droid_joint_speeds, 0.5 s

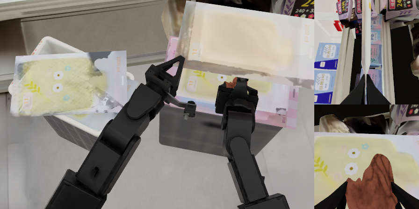R joints -19 5 20 -82 -6 -25 44, 556 -165 554, 82 -9 -56, -11 -99 1, 55. L joints 25 -8 -30 95 -68 -21 1, 543 -2 725, 83 -56 3, 1 -4 -100, 1. Camera 109 37 1542, 37 1 -93, 3 -100 0

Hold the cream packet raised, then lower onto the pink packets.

[-0.16, -0.05, -0.02, 0.32, -0.06, 0.05, -0.16, 0.50, 0.00, 0.00, 0.00, 0.00, 0.00, 0.00, 0.00, 1.00]
